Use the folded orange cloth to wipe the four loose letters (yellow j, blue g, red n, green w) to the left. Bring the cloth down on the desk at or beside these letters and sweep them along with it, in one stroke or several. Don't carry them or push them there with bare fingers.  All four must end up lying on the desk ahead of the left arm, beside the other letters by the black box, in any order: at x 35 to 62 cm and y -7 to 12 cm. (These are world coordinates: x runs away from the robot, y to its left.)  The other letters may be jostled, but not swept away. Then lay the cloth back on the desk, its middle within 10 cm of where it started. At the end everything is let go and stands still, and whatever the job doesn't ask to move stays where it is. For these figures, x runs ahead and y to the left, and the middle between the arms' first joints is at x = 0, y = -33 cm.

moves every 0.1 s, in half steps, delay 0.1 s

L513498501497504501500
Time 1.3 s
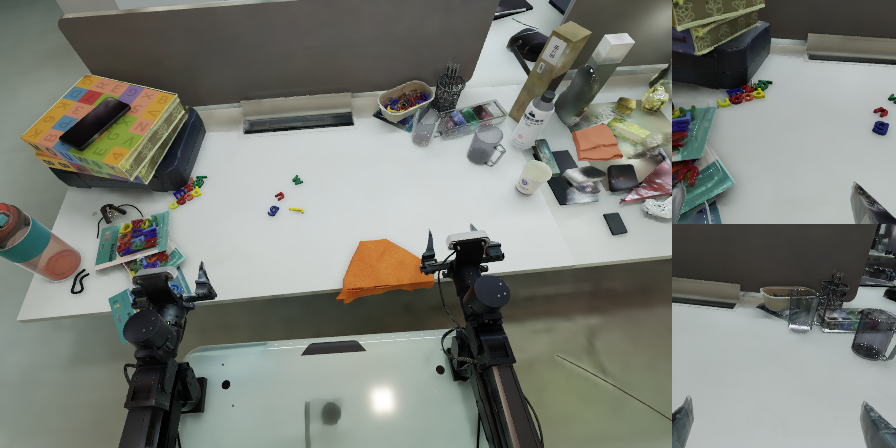C558 R560668350492505600599489509088 L412676333490518598599497510088

L525498503497508503500
L557492504494516504500
L583488505490522507500
L608486505488528508487
L616482506488530508487
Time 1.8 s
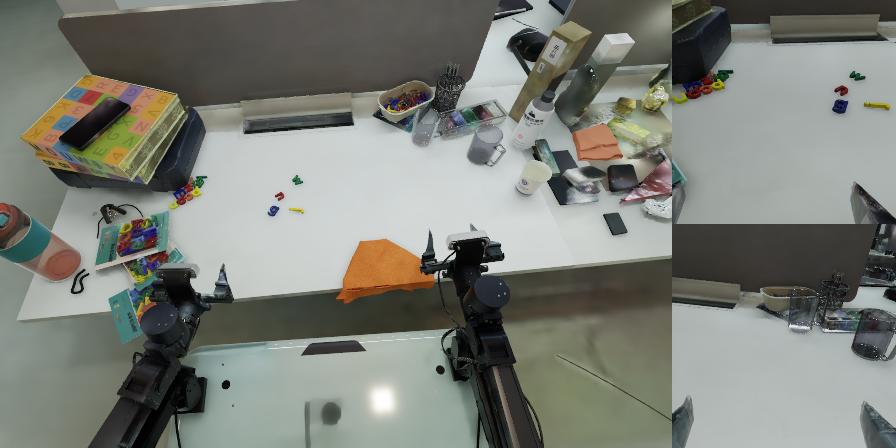C558 R560668350492505600599489509088 L430677334507528596600503492083

L620480506487530505481
L624482508487530505487
L626486507487532505481
L629488506486534502486
L631492506486536502483
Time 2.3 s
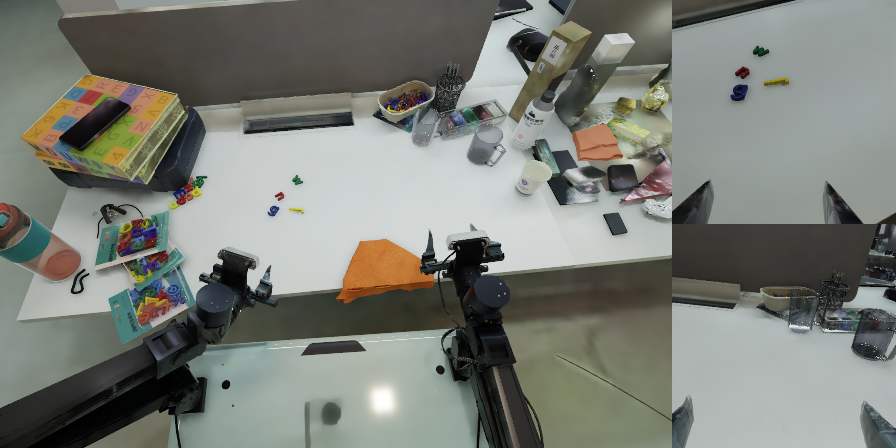C558 R560668350492505600599489509088 L460676335530544585592508463052

L634496505485538504488
L635500506485538504489
L635504506482538505494
L631512511482538505500
L623518514483538508500
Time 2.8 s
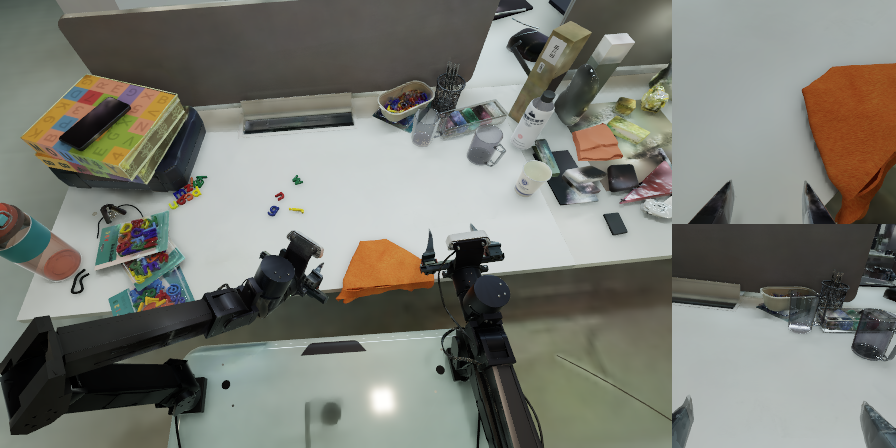C558 R560668350492505600599489509088 L493678337551558564577504436037

L601522515486534507500
L584518514487530505500
L554514511491520505500
L533508509495514502500
L514502502497508501500
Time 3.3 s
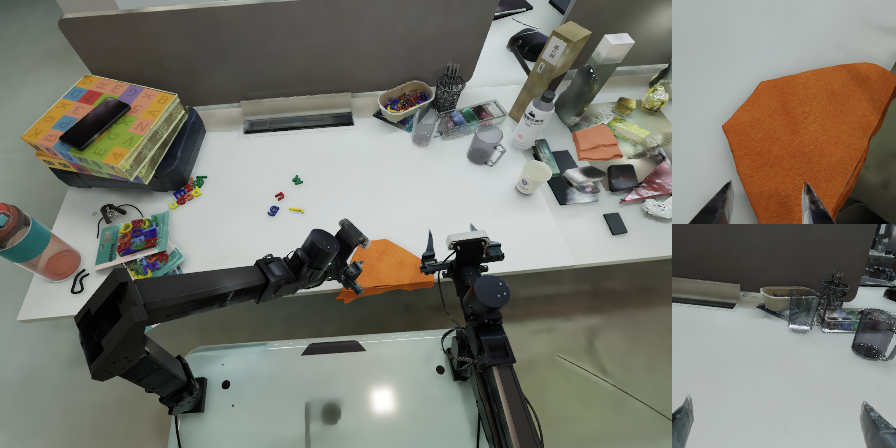C558 R560668350492505600599489509088 L510684340558566547563500422037

L506496501
L503496499
L503496499
L503496499
L503496499
L502496501
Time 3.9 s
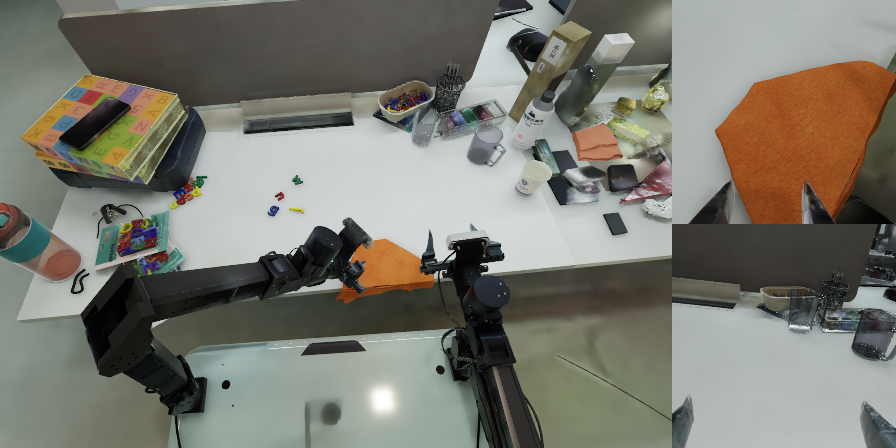C558 R560668350492505600599489509088 L511684340559566546562500421037

L502496501
hold
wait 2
L505510504
L510522511
L521546521501498498500
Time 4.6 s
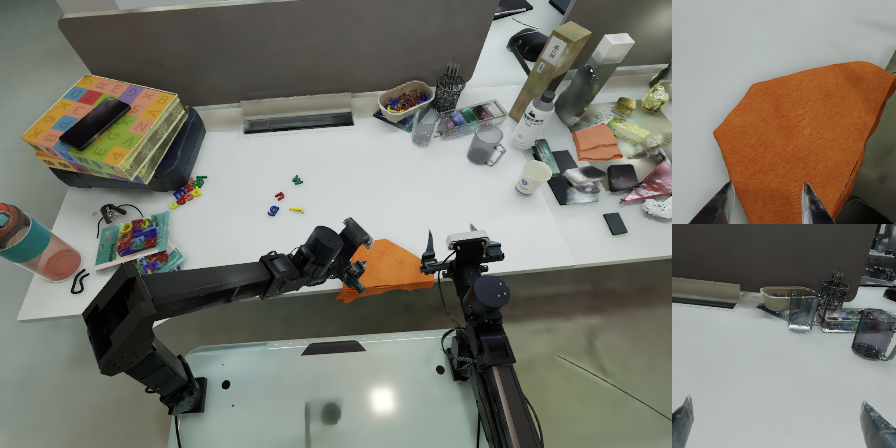C558 R560668350492505600599489509088 L512686341559567545561500421037

L529562528503496497500
L524562524
L517552521
L509538513
L503532508
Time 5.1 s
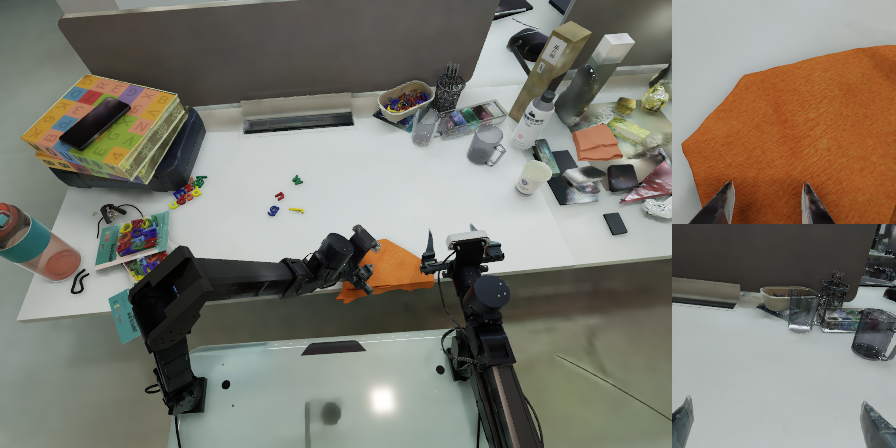C558 R560668350492505600599489509088 L516700345559566546562500421037

L500520504
L497518501
L496516498499498502464
L495514498497498503464
L490514498498496505479
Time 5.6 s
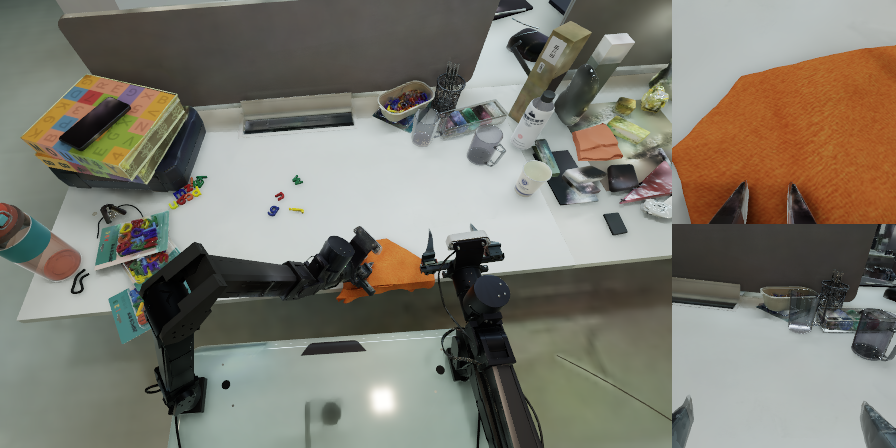C558 R560668350492505600599489509088 L518701346561564547562500421010

L490516498498498505492
L489514500498498505492
L490514498498498505492
L491502496
L492492499
L492492499
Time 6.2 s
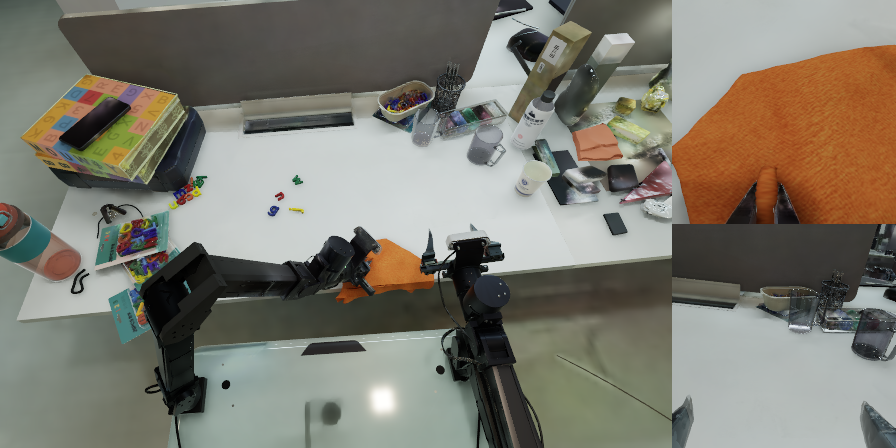C558 R560668350492505600599489509088 L517701346559565547562500422009

L496494498
L498496499
L499494502
L499494502
L500496500
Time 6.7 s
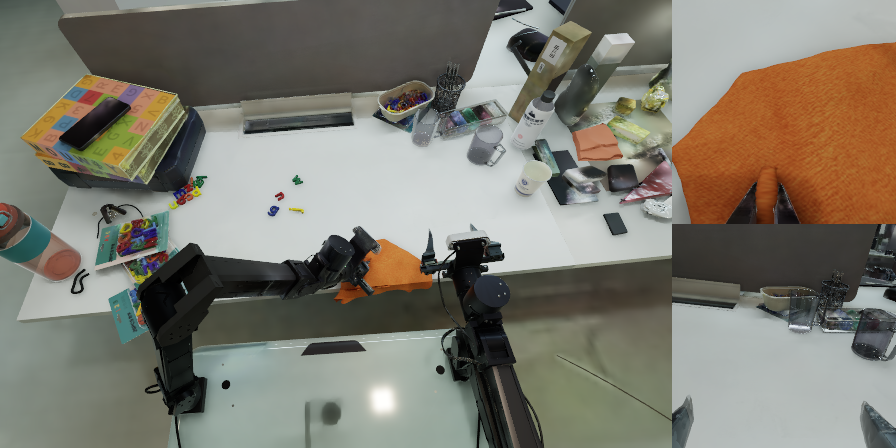C558 R560668350492505600599489509088 L516701346558566547562501422009

L502496501
L502496501
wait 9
L493498515501494498492
L489498528501488498492
L477498562501476498492
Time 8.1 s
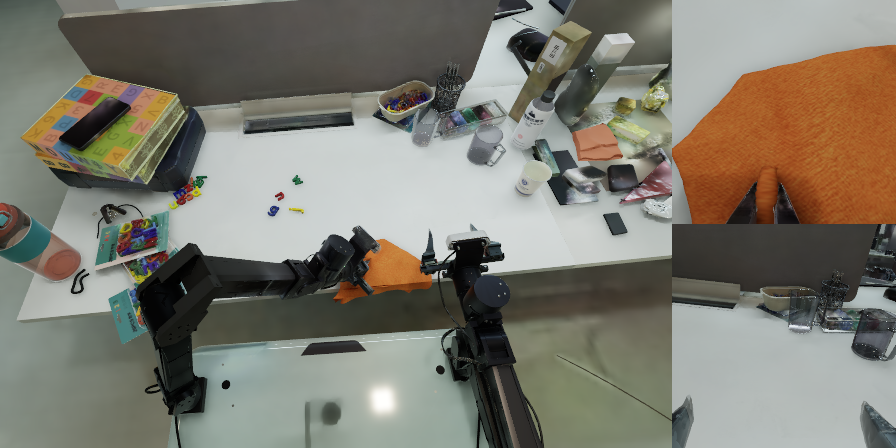C558 R560668350492505600599489509088 L516701347558566549564500423009

L467500593500466500492
L459504615499458502492
L459506620497458501492
L459508620497460501492
L459508620497462501492
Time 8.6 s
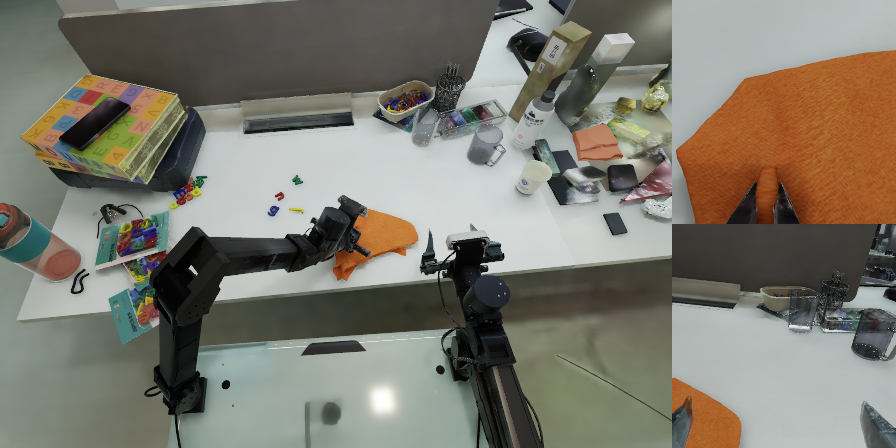C558 R560668350492505600599489509088 L507700374540565564585501447009

L459508620497466501492
L458508617497470501492
L456508607497476501492
L454508598497482501492
L453508580497488501492
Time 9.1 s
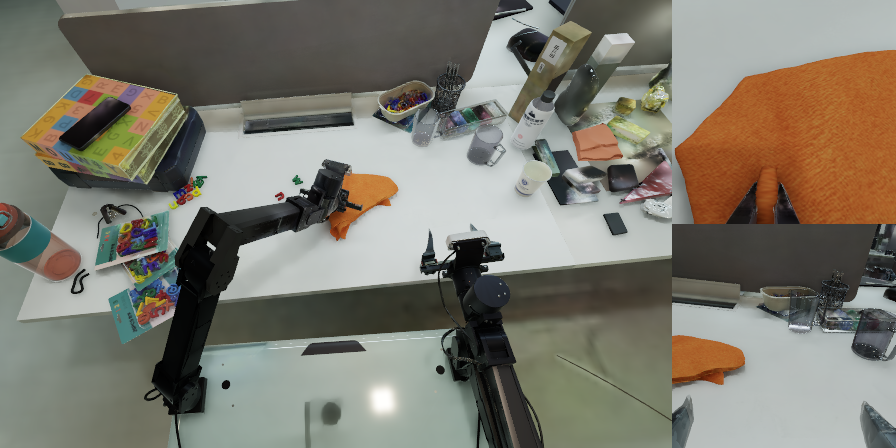C558 R560668350492505600599489509088 L497700403524565572595500468009

L451510566497492501492
L449508541
L446508522
L441506500
L433502487
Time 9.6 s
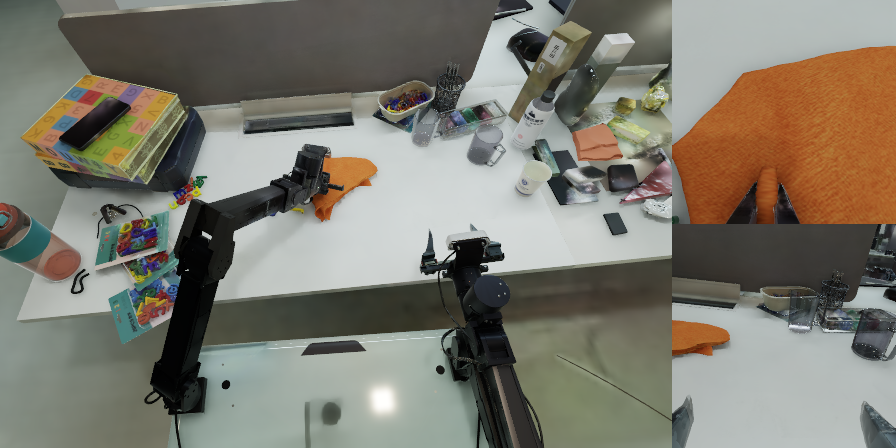C558 R560668350492505600599489509088 L484702412522566572596499472009

L423502485
L421500486
L418500483
L416500482501506503492
L414500481501510503492
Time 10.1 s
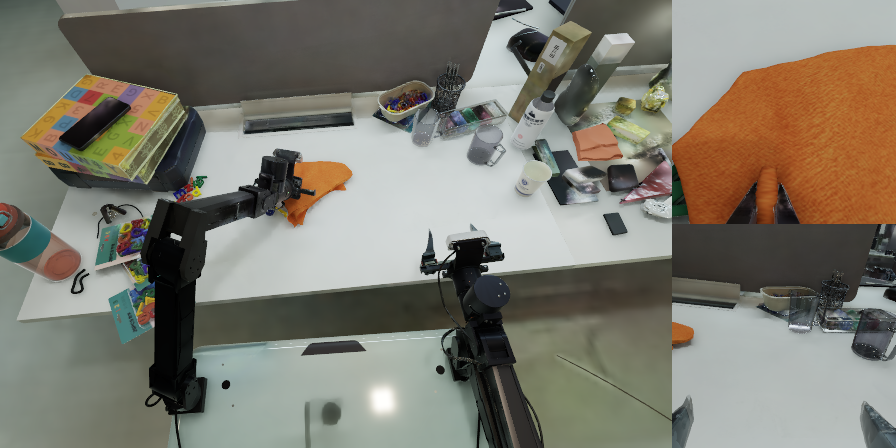C558 R560668350492505600599489509088 L463702408521566572596500472009

L416498482500512500492
L415498484500512500492
L415498484502514501492
L417498485502514501492
L419498485502514501492
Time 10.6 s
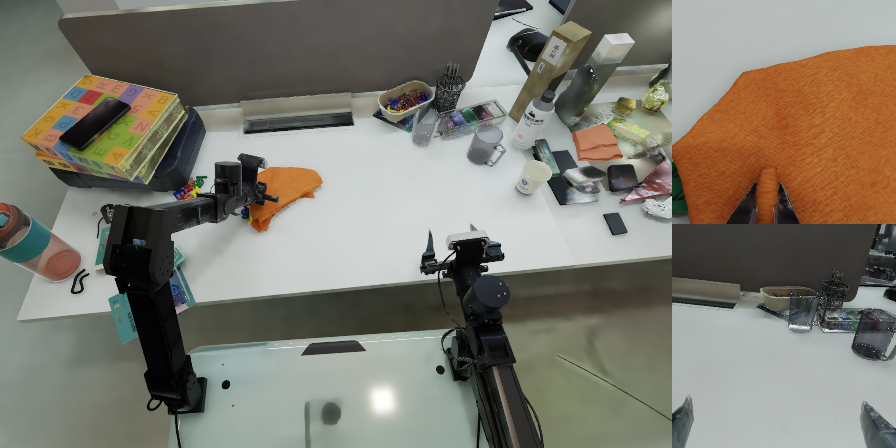C558 R560668350492505600599489509088 L441701404526566570594499465009

L420500488500512500492
L422500489500508500492
L434500490
L449500492
L468500494
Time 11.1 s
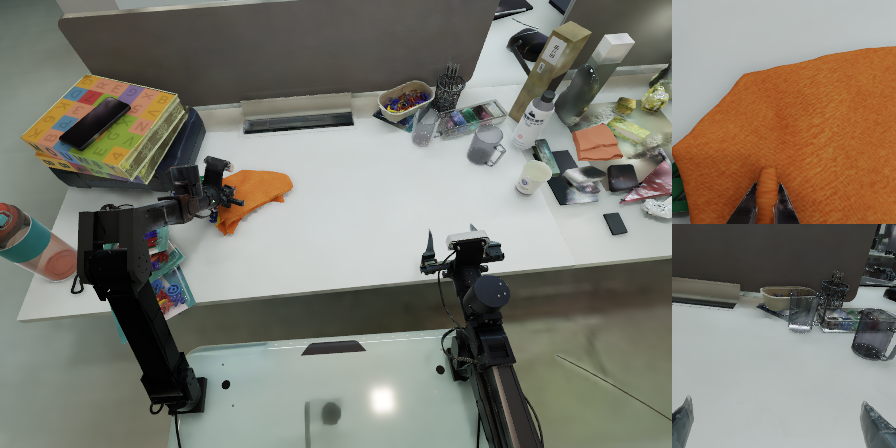C558 R560668350492505600599489509088 L421701403528566570593500463009

L483498494
L495500498
hold
L504498500
L504498500
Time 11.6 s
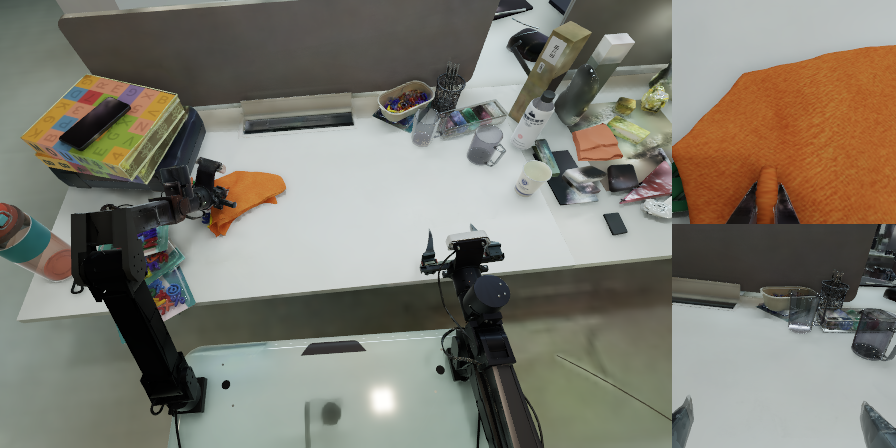C558 R560668350492505600599489509088 L419701402529566570592500462009

L504498500
L504500500
hold
hold
hold
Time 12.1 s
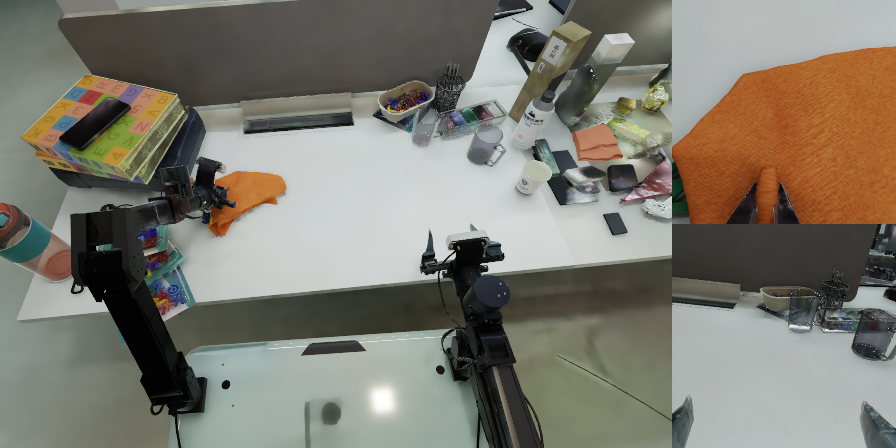C558 R560668350492505600599489509088 L419701402530566569592499461009

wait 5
L513500499
L529500500
L561500490500502500492
L588500480
L604498468500506500492
L608496459500510500492
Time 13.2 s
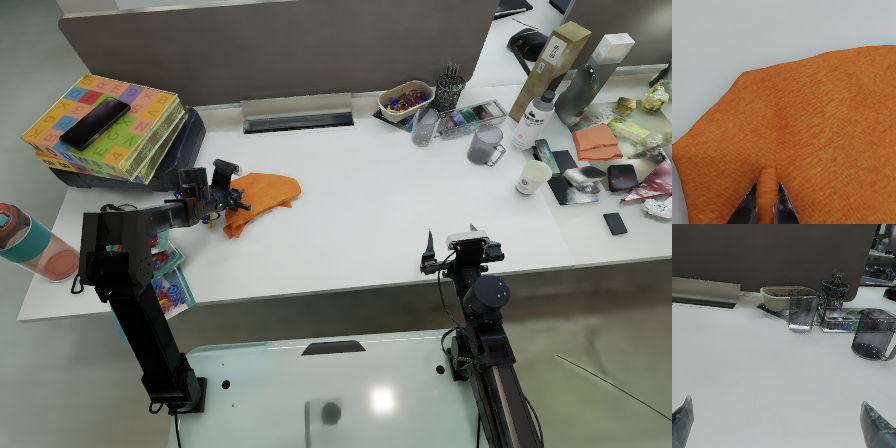C558 R560668350492505600599489509088 L436701398533566567590499456009

L606496454500512500492
L606496449502514501492
L605496447502516501492
L604496444502518501492
L602496443503520499492
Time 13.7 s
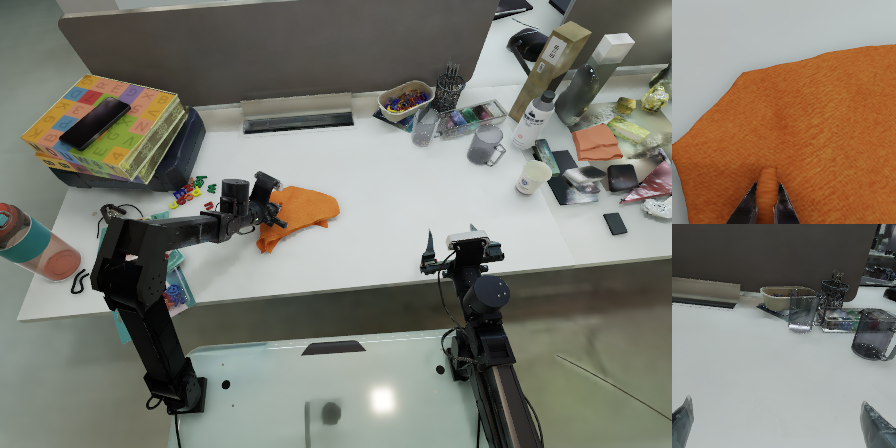C558 R560668350492505600599489509088 L463701385544566561582499442009

L601496442503520499492
L601496442502518501492
L603496441502518501492
L601496440502516501492
L601496442503514499492
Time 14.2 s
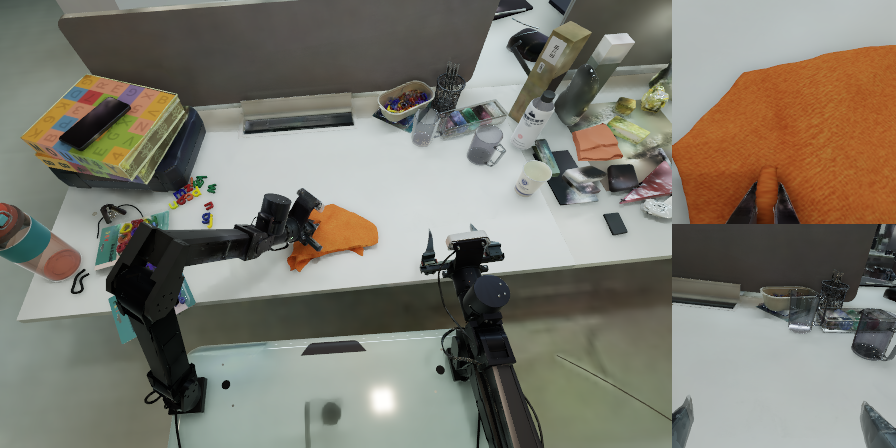C558 R560668350492505600599489509088 L489701370555566551569500427009

L599500446503510499492
L599502450503508499492
L582504458
L568504467500500500492
L543502482
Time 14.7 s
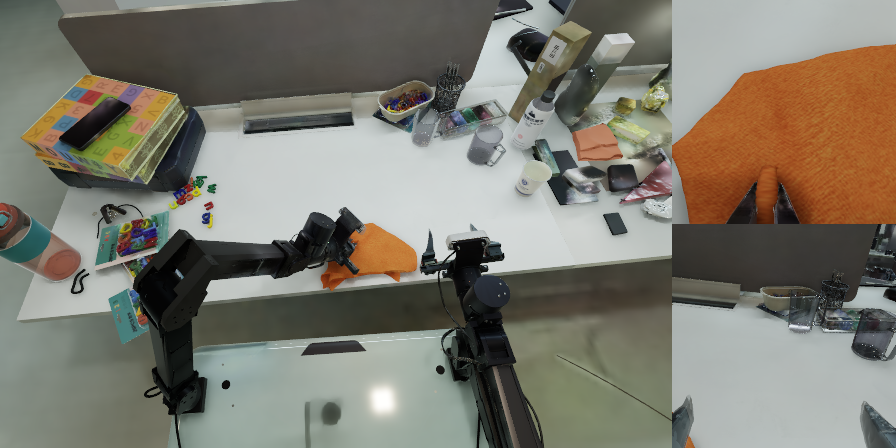C558 R560668350492505600599489509088 L512701357560565546561500421009

L526504490
L507504499
hold
L497504503
L497504503
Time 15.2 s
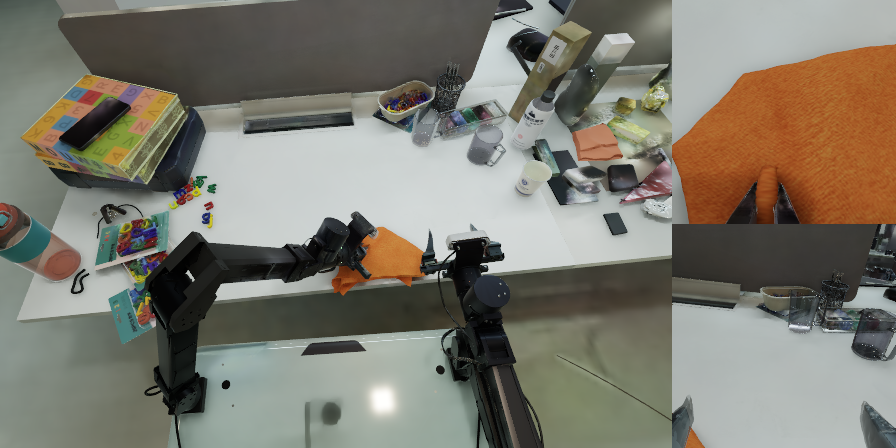C558 R560668350492505600599489509088 L516702355560565546562500421009

L497502503
L497502503
hold
hold
hold
hold
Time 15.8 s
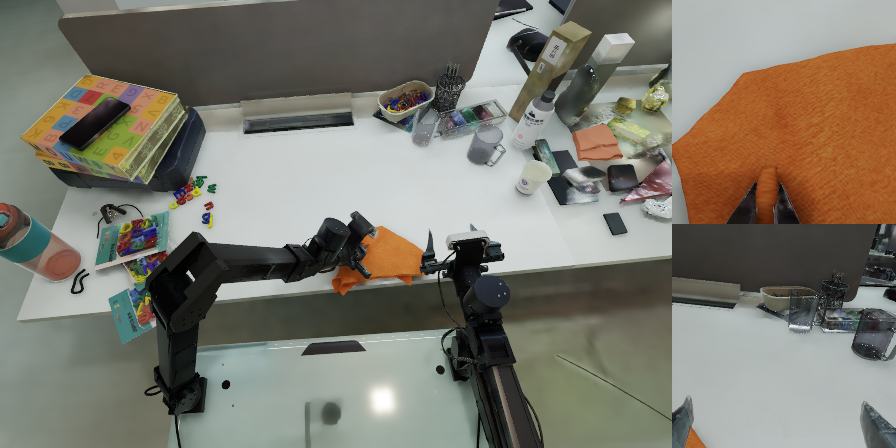C558 R560668350492505600599489509088 L516702356559566547563500422009

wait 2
L500500500500500500527
L498500499500500500527
L499502497500500500519
L502502496
hold
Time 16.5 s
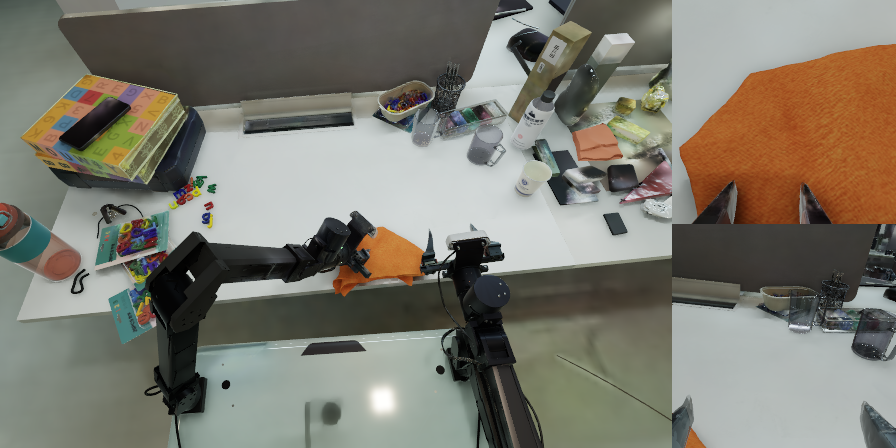C558 R560668350492505600599489509088 L515702356558566548563501423034

hold
hold
L500488496
L498476495
L485450484
L474426480
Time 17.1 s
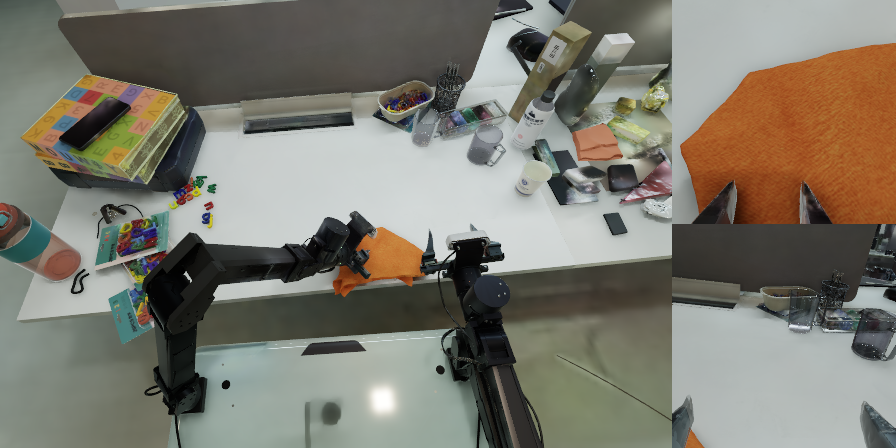C558 R560668350492505600599489509088 L514699354558567547563500422035

L464416473
L457422465
L455432464
L458436468
L470452480
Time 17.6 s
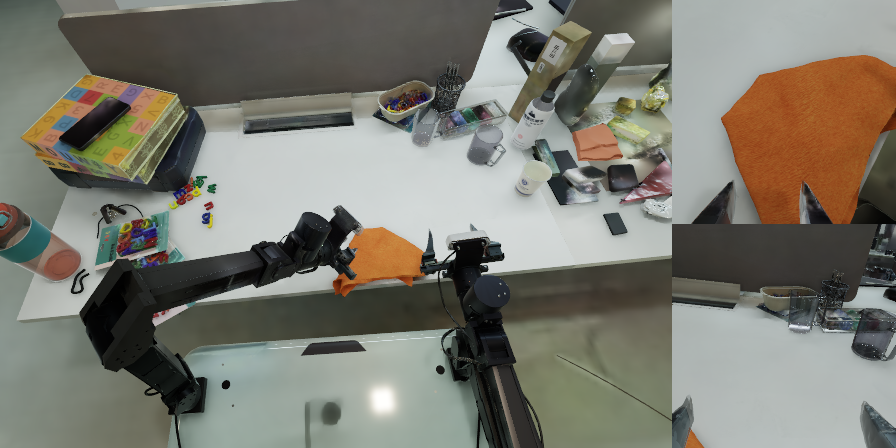C558 R560668350492505600599489509088 L505681346559566547563500422035

L480466486
L489484495
L496490500
L498494504
L498492504
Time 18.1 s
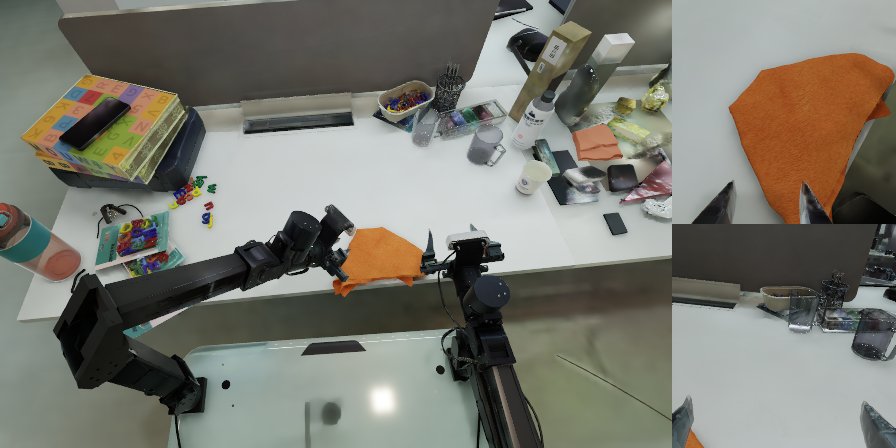C558 R560668350492505600599489509088 L502678344558566547563500422035

L498492504
L500492504
L500492504
L501494503
L501494503
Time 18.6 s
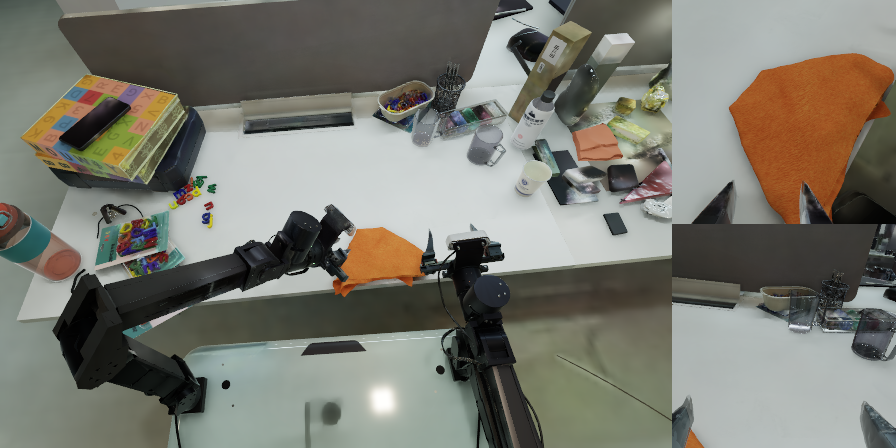C558 R560668350492505600599489509088 L502677344558566547563500422035

L501496503
hold
hold
hold
hold
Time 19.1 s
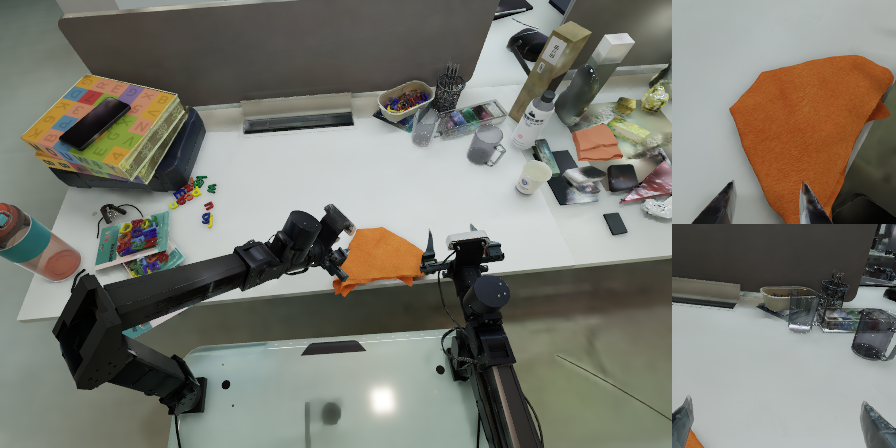C558 R560668350492505600599489509088 L502677344559566547563500422035

hold
hold
hold
hold
hold
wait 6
done
